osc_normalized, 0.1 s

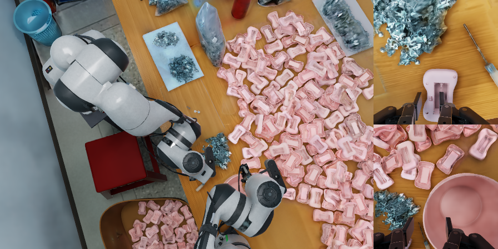R 213 -259 193, 9 5 -99, -29 -95 -7, 52. L 86 -73 24, 0 2 -100, -53 -85 -2, 30. Camera 42 -102 1343, 11 14 -98, 77 -63 0

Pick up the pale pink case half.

[-0.005, 0.012, -0.028, 0.003, 0.011, -0.009, -0.15, 0.000, 0.000, 0.003, 0.000, 0.000, 0.000, 0.35]
